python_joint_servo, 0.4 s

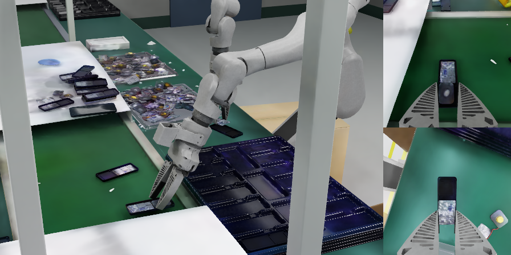R joints 39 -14 -129 -117 69 -49 18, 353 -25 42, 0 1 -100, 94 34 0, 39. L joints 4 43 69 -45 -75 50 1, 730 421 37, 50 1 -87, 0 -100 -1, 49. Camera 1126 1698 837, -33 -85 -40, -93 36 0
right.servo_j([0.678, -0.251, -2.252, -2.035, 1.211, -0.859, 0.322])
right.gripper.move(0.039)
left.servo_j([0.078, 0.754, 1.209, -0.792, -1.312, 0.870, 0.010])
left.gripper.move(0.049)

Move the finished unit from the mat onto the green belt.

right.servo_j([0.677, -0.251, -2.252, -2.034, 1.209, -0.859, 0.322])
right.gripper.move(0.028)
left.servo_j([0.077, 0.721, 1.224, -0.736, -1.293, 0.845, -0.026])
left.gripper.move(0.039)
